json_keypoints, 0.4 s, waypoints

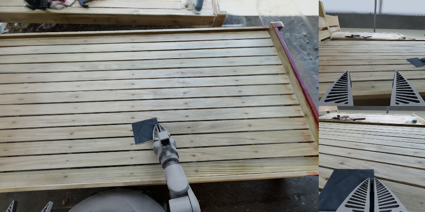R 653 -211 21, 75 20 -62, 26 -97 0, 8. L 341 243 161, 93 -3 -36, -3 -100 2, 119. Camera 477 -211 790, 36 -1 -93, -1 -100 1
{"right": {"points": [562.0, -235.0, 96.3, 649.0, -197.3, 21.4, 656.2, -224.5, 21.3]}, "left": {"points": [229.6, 247.5, 204.1, 339.6, 174.2, 162.6, 343.3, 312.8, 159.2]}}

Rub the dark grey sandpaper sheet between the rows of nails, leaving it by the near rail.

{"right": {"points": [562.9, -173.6, 96.4, 649.9, -136.6, 21.7, 655.7, -155.7, 21.8]}}
